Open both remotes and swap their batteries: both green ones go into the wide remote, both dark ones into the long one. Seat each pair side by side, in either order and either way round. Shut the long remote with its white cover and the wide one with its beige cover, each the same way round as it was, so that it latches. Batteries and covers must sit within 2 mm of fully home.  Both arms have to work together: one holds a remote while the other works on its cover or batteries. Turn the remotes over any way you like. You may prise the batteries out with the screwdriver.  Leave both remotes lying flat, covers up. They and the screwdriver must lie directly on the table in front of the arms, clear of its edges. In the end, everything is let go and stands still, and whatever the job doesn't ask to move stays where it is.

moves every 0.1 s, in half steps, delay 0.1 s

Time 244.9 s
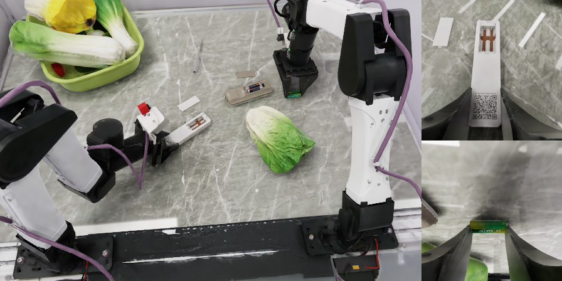C561 R556678386500600498599501516043 L474670345576528559563496422035

R502502496498500500519
R502502496498500500520
R502502496498500500517
hold
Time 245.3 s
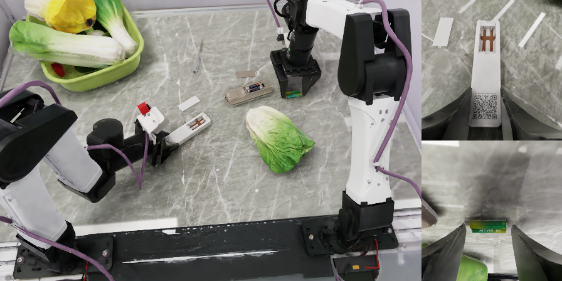C561 R556678386500600498599500516061 L474670345576528559563496422035

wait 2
L498504498
R502480500504500500500
R502456500510500503500 L498504498
R502434500516500503500 L500504498
R502414500520502503500
R500394502526502505500 L500504498
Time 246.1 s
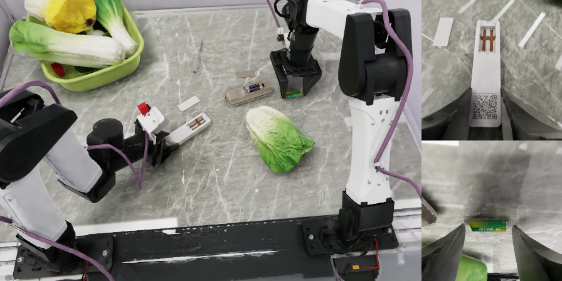C561 R556676386500600498599500517062 L474670345576528559563496422035

R498388504528502506500
R468414502518496503500
R440442503508488502500
R414464503500484500500
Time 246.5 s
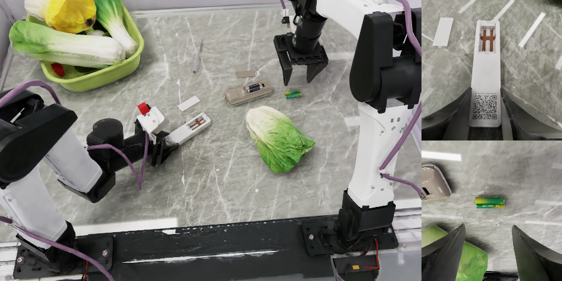C561 R555664388498600509598500518062 L474670345576528559563496422035

R422474506500486502500
R424488504496488500500
R428492502492490500500
R417488507494488500500
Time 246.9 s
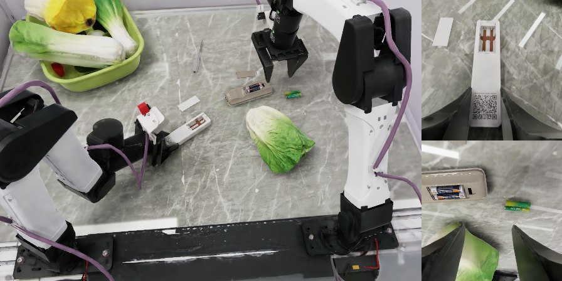C561 R542661389497600509596500529062 L474670345576528559563496422035

R426488506494490500500
R434500494492492498500
R452510491488496497500
R470510492490500497500
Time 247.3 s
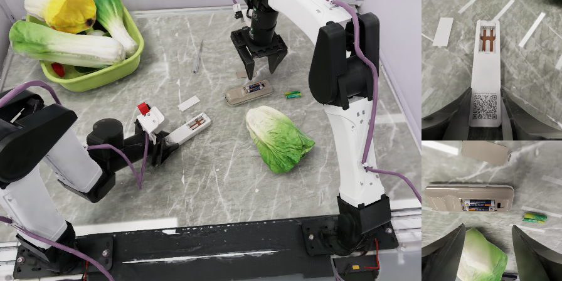C561 R528663392497600507593500537062 L474670345576528559563496422035

R484518493490502497500
R494516492490504497500
R496514494494504498500
R496514498496504500500
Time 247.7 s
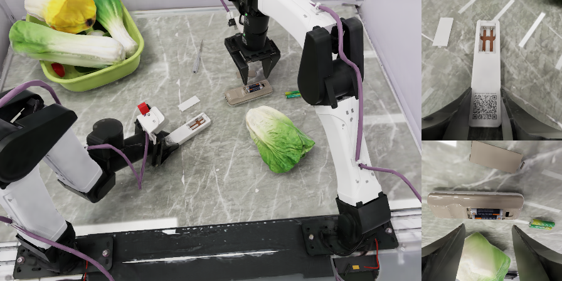C561 R527667391499600502592500538062 L474670345576528559563496422035

R496508496
R496508498496504500500
R496514496496504500500
R496512496496504500500
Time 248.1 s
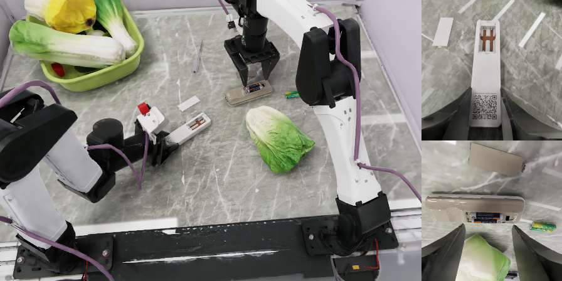C561 R527669391500600500592500538062 L474670345576528559563496422035

R494510498496504500500
R494508500
R494506500 L498504498
R494502498
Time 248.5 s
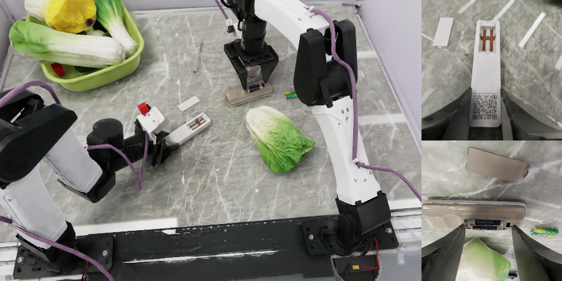C561 R527672391501600498592500538062 L474670345576528559563496422035

R494494500
R494492500
R494492500
R494492500
R494492500
R494492500
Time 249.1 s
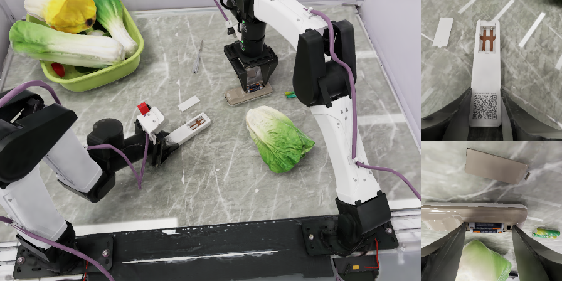C561 R527673391501600497593500538062 L474670345576528559563496422035

R496492502
R496492500 L500504498
R496492502
R496492502
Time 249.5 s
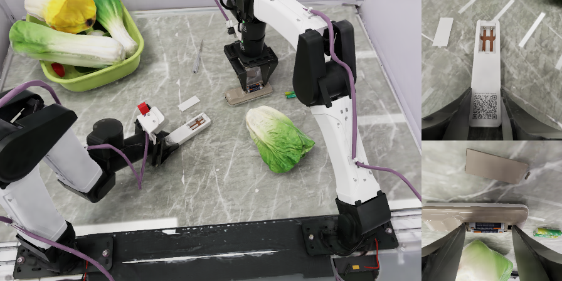C561 R527673391501600498593500536062 L474670345576528559563496422035

R496494502
R498494500
hold
hold
